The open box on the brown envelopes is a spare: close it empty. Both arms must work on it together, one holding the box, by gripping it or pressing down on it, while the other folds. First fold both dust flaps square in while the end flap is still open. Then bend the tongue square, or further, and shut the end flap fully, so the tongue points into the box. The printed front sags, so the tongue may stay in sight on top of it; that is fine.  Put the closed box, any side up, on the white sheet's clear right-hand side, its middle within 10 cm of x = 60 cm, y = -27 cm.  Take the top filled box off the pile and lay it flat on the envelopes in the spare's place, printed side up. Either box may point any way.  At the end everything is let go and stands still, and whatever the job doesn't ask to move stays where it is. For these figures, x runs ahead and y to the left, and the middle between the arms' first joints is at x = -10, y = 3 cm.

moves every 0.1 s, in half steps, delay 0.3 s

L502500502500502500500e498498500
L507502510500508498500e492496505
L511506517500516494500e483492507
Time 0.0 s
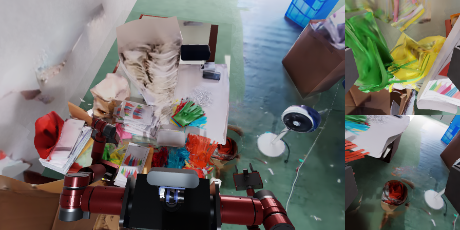C559 R620801337508537593596472503078e608768204 L406801372501600500600499490078e400779327

L518510523497524492500e475488512
L522512524495530490500e469482516
L526512524495532486500e463478517
L528512522495530482500e459474517
L529512518492530479500e455470518
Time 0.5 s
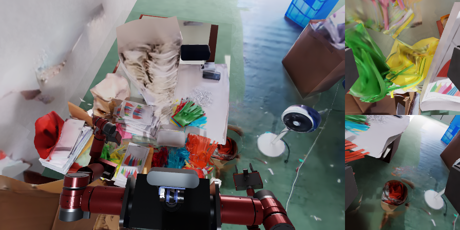C559 R620801337508537593596472503078e608768204 L409802376505600499597494478078e396777329

L529510512490526475500e453468518
L525504508490520473500e453466516
L523498506490516473500e453464514
L521492508492510471500e453462514
L517486511494504470500e455464510
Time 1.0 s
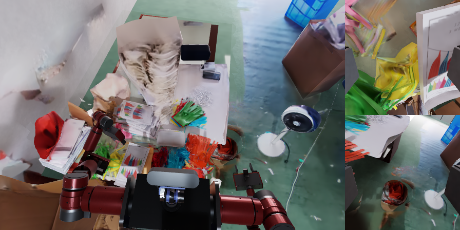C559 R620801337508537593596472503078e608768204 L419806380524596488584473452078e385770333

L511482513494500472500e460464507
L507478515494498474500e464466507
L505478518496494476500e470470504
L501480518498492480500e474478500
L499482514499494486500e480482500
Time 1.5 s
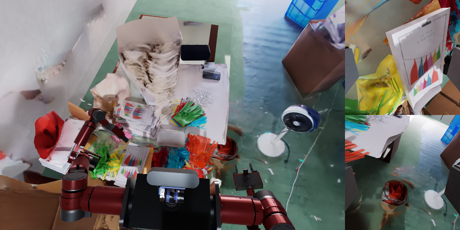C559 R620801337508537593596472503078e608768204 L426803383551583477566445449078e373760336

L499488510499496492500e490488501
L498496504e496496500
hold
hold
hold
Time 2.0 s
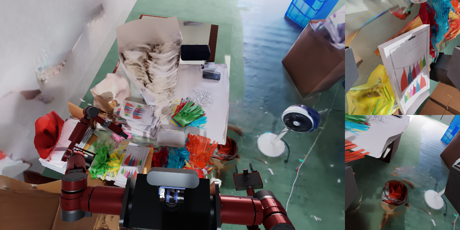C559 R620801337508537593596472503078e608768204 L427799386563574479560435453078e368755337

hold
L499508492498498494500
L499518486495494488500
L499522482495494488500
L498522480495494488500
L499518486495496490500
L497518486495496490500
L499520484493494489500
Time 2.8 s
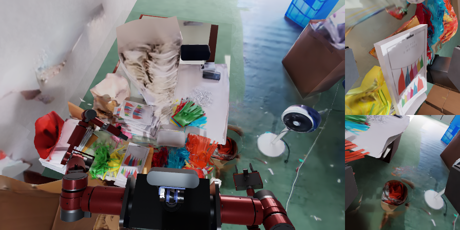C559 R620801337508537593596472503078e608768204 L427801384569569479557430456078e366759333

L499524482493492487500
L499522482495494486500
L497518484495496490500
L501518488495496490500
L503522486495494488500
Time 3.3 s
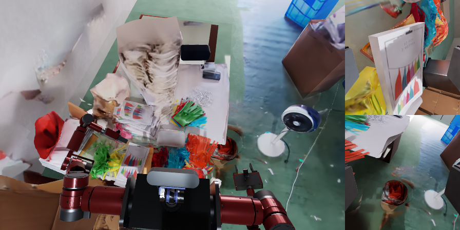C559 R620801337508537593596472503078e608768204 L427806380578560480550422463078e365764328

L503522484493494487500
L503522484493496489500
L509522489495498490500
L513522493497500492500
L518522495497500492500
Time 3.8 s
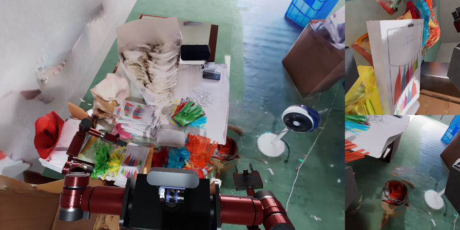C559 R620801337508537593596472503078e608768204 L427812376585549481542415469078e366769323

L512512497
L514508497
L522512494500502496500
L516508495
L516502497
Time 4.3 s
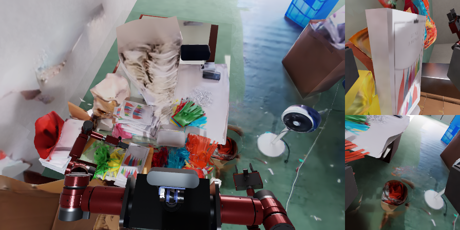C559 R620801337508537593596472503078e608768204 L430817374588543480537412471078e368771323

L524502496
L528504494
L525504492
L517488493493502487500
L514472495490506471500
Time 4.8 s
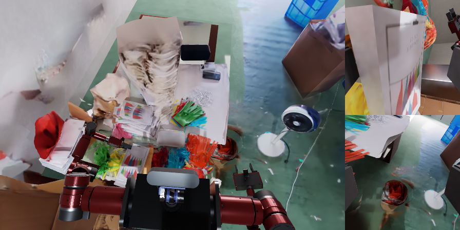C559 R620801337508537593596472503078e608768204 L436818373589542480535411471078e371773323

L508478503494502480495
L504492506498500496495
L500500500500500500491
L500500500500500500491
L500500500500500500491
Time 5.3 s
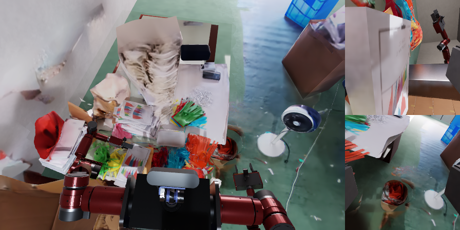C559 R620801337508537593596472503078e608768204 L439815372593529476523406475075e375772326

L500500500500500500491
L500500500500500500491
L500500500500500500491
L500500500500500500491
L500500500500500500491
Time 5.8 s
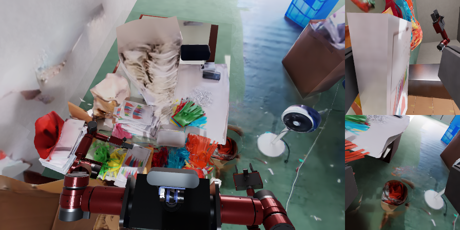C559 R620801337508537593596472503078e608768204 L439815372593529476523406475060e375772326

L500500500500500500491
L500500500500500500491
L500500500500500500491
L500500500500500500491
L500500500500500500491
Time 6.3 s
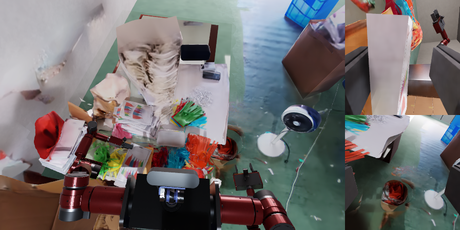C559 R620801337508537593596472503078e608768204 L439815372593529476523406475044e375772326

L500500500500500500491
L500500500500500500491
L500500500500500500491
L500500500500500500491
L500500500500500500491
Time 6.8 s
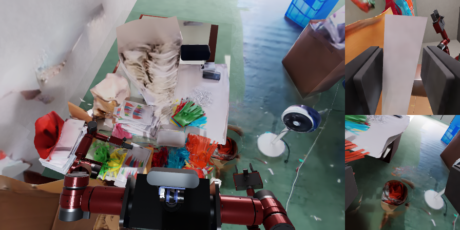C559 R620801337508537593596472503078e608768204 L439815372593529476523406475029e375772326

L500500500500500500491
L500500500500500500495
L500500500500500500495
L500468500500492496495
L502438502502484494506
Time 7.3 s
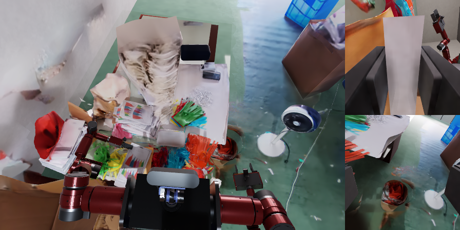C559 R620801337508537593596472503078e608768204 L439815372593529476523406475021e374773325

L498434498502482494500
L498434496499482492500
L498466496500490496500
L498496496
hold
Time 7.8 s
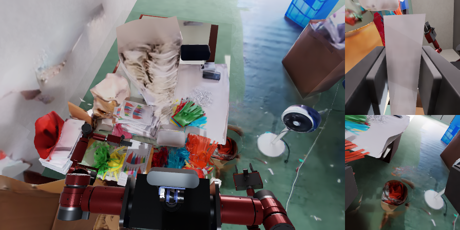C559 R620801337508537593596472503078e608768204 L440804373596525485521405476021e370776317

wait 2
L504500502e500502498
L515498507504496496500e504504496
L527494516505490492500e507510491
L538492523507488489500e511514489
L546488530509484487500e515516489
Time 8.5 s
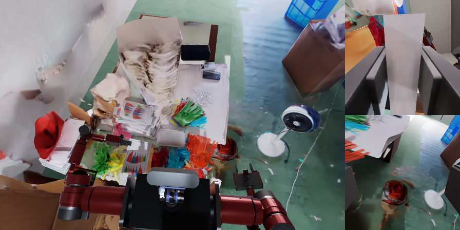C559 R620801337508537593596472503078e608768204 L441799373597523491520405477021e368778313

L553482534509480483500e517520483
L557478538511476481500e521522480
L555476540509472481500e522522478
L551474542506470479500e524524476
L545474541506470479500e526522476
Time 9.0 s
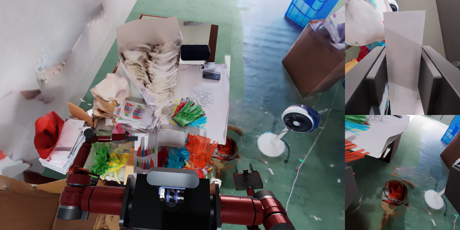C559 R620801337508537593596472503078e608768204 L452796382599511509513405472021e372781310

L537474541504466480500e528522474
L529474544500464480500e528522472
L521478540498464480500e528520472
L511484537497464482500e528520472
L504492530493466487500e528518472
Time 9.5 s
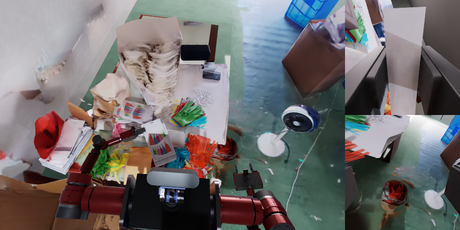C559 R620801337508537593596472503078e608768204 L464788395591491540505405469021e378787303

L498496526491468487500e526516472
L494500521491472489500e524512476
L491504517489474491500e520510478
L491508513489478493500e519510481
L492508507492484495500e515508485
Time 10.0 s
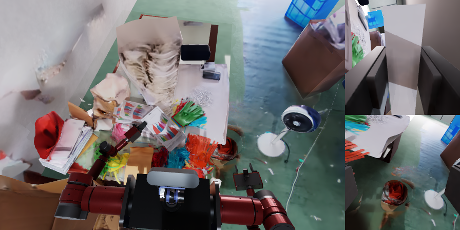C559 R620801337508537593596472503078e608768204 L464785405571483569501403475021e385792296

L494506504494488496500e511504489
L498504502496492498500e508502493
Le504502498
hold
hold
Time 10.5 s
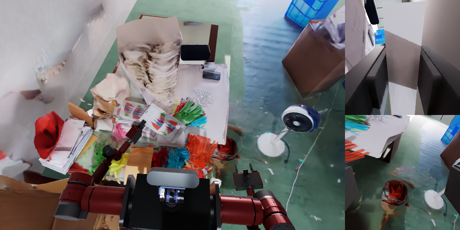C559 R620801337508537593596472503078e608768204 L462787408557485581499402482021e389794292

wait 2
R498500504500500502500e500504504
R491498515503502512500e501514512
R482494531506506522500e502526524
R472492548506508532500e505540540
R459488561507506542500e506550554
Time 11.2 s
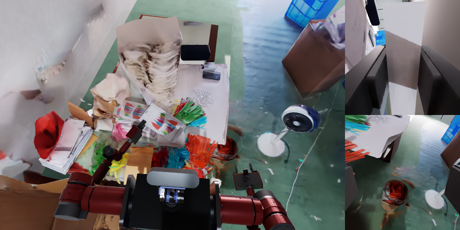C559 R620801337507537593596473503078e608768204 L462787408556485581499401483021e390794292

R445482572508504550500e507554566
R428476584506502556500e508560582
R413470589505498560500e509560596
R397462592503494562500e508554608
R383456589497490560500e509548620
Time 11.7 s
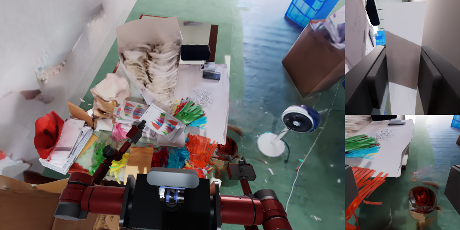C559 R611800350501534594600508496078e609779215 L462787408556485581499401483021e390794292

R370446580492484557500e512540631
R359440569488480553500e513528637
R356440555484478547500e511514644
R357440539479474538500e509500646
R361444523476474526500e509484646
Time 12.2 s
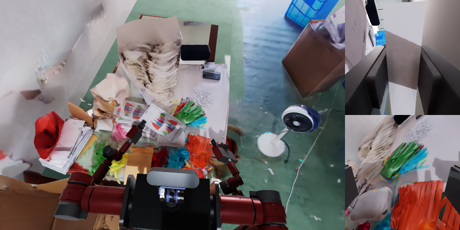C559 R581791372476531592578562500078e611793245 L462787408556485581499401483021e390794292

R372454508473476518500e509470642
R393466496473478508500e510458634
R417476490472482500500e510446624
R437486487473488492500e507438614
R459492487477494486500e506434602
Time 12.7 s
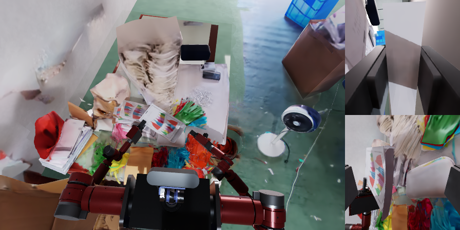C559 R540779380443541571553585493078e614789286 L462787408556485581499401483021e390794292

R477498488479498482500e505430590
R493502492480502479500e504432576
R506500496484504481500e503436560
R512500497489506483500e504444548
R516500501493506485500e503454536
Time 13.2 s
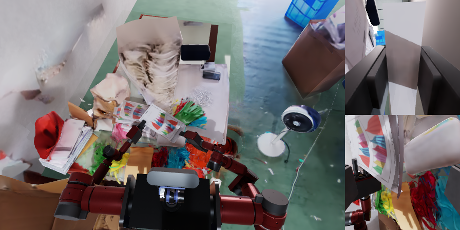C559 R527778375444564553562574475078e616774313 L462787408556485581499401483021e390794292

R514498503495506488500e502466526
R508498503498504494500e501478514
Re500492506
hold
hold
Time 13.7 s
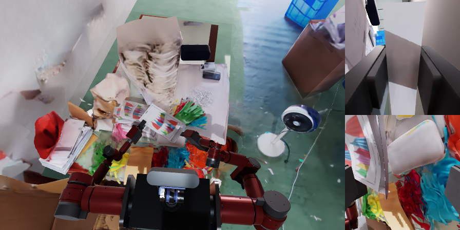C559 R530779374457576549570563465078e616761324 L462787408556485581499401483021e390794292

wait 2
R505500512
R510502521502500498500
R512502525
R512502527502500498500e485516491
R512502527e479522490
R504504520500500498500
